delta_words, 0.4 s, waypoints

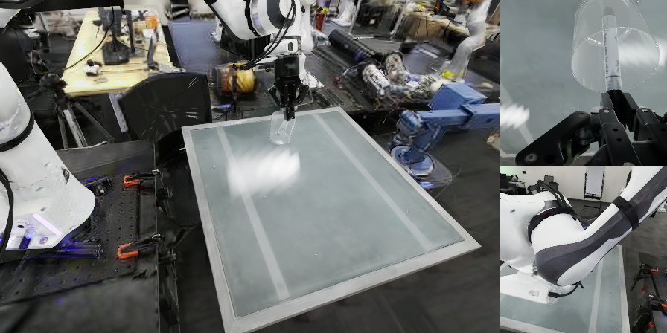R 150 432 660, 15 87 -46, 96 -1 29, 17. Camera 548, 5 71 70, 100 -7 0

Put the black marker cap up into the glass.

R up 1 near 1 tipaway 0 close 12
